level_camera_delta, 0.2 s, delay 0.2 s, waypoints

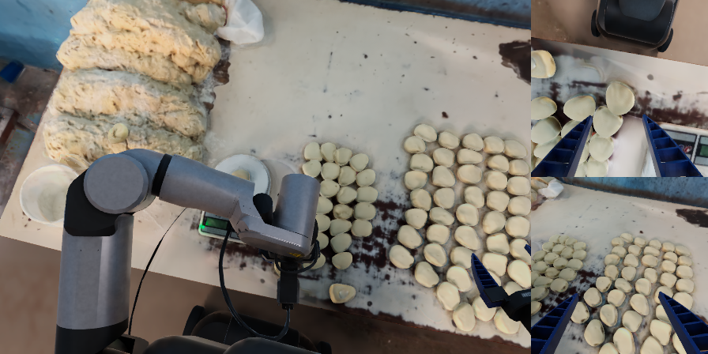R 451 679 45, -13 57 81, 99 0 16, 102. L 49 817 50, 1 98 -18, -100 1 1, 64. Camera 892, 0 96 29, 100 0 0

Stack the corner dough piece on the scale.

L497550488499501501491
